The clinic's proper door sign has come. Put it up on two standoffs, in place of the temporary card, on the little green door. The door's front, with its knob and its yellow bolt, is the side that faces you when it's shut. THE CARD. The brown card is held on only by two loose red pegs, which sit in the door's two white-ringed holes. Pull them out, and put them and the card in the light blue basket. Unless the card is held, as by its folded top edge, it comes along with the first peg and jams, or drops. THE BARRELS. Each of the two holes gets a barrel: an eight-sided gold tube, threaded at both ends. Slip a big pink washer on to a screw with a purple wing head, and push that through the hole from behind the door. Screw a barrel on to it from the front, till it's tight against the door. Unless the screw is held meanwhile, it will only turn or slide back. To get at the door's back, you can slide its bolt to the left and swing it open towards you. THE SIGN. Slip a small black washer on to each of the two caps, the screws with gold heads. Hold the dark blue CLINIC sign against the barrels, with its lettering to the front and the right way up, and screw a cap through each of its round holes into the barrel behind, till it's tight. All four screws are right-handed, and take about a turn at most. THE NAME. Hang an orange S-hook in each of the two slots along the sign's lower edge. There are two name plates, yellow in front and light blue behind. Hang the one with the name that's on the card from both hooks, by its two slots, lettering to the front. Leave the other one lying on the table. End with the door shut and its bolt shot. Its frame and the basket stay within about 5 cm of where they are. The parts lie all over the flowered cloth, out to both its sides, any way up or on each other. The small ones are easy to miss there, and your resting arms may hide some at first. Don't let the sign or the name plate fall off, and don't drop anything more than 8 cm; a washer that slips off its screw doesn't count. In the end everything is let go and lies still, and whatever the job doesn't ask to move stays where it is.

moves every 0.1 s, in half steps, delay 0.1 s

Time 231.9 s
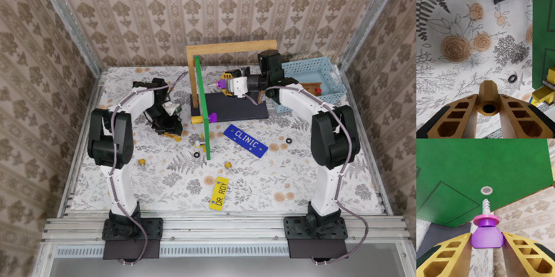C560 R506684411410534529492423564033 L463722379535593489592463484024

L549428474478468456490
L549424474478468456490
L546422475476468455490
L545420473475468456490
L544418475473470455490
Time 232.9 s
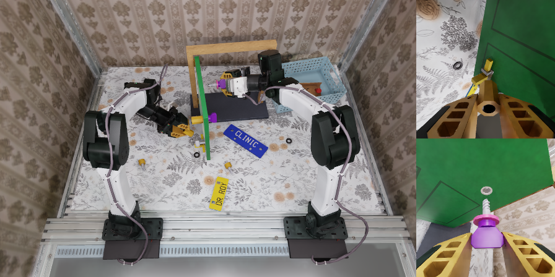C560 R506684411410534529492423563033 L475708377576563486564432536024

L520424547490464453490
L515424564496462452490
L508418580503464450490
L503416590508466449490
L504422568513478460490
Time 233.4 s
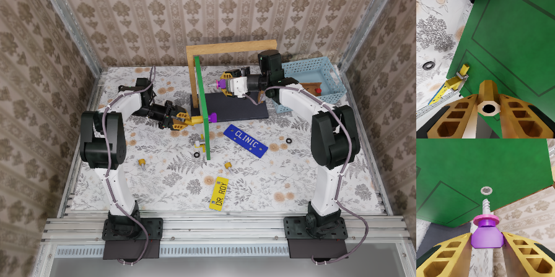C560 R506684411410533529492423563033 L476703386590544500535428560024

L497418565517484458490
L490412567519486457490
L487418560520488460490
L473402557523494455490
L463386550529502451490
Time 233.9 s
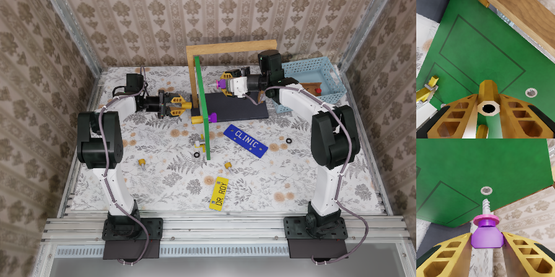C560 R506684411410533529492423563033 L472696399596525516509424564024

L481396533534508461490
L504420515538512476490
L523442500535514486490
L528454493535514493490
L529462491532512497490
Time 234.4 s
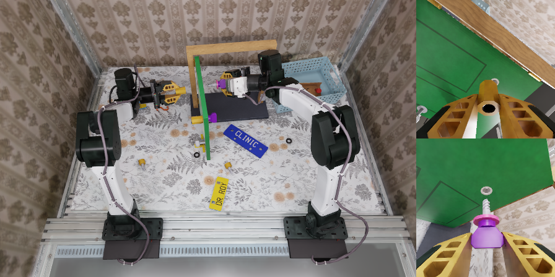C560 R506684411410533529492423563033 L469686406598505520493418556024

L533470489530510497490
L532478491528508499490
L527480490526506499490
L520484493522506501490
L515486494519504502490
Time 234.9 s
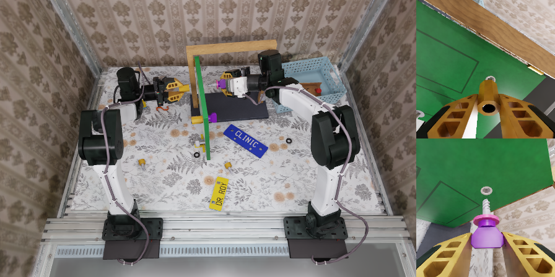C560 R506684411410533529492423563033 L472683406599502516494413549024

L512488494517504500490
L512488494516504499490
L512488494516504499490
L512490494513502500490
L508492493509502502490
